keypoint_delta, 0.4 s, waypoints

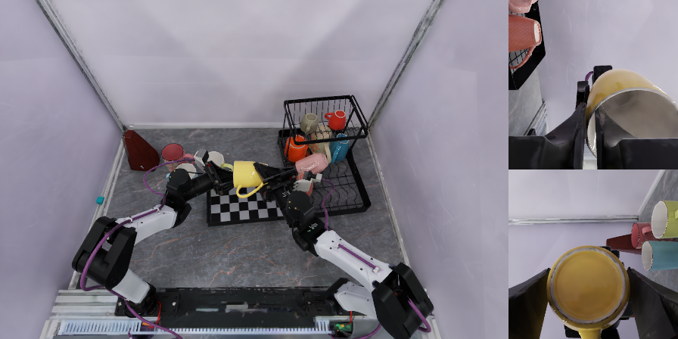R 16 705 431, -38 3 93, 2 100 -2, 74. L -45 742 436, 87 -2 48, -2 -100 0, 9. Camera 981, 0 85 53, 100 0 0

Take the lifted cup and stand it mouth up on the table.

R500499500500487500500512500 L499500500500510501500492500
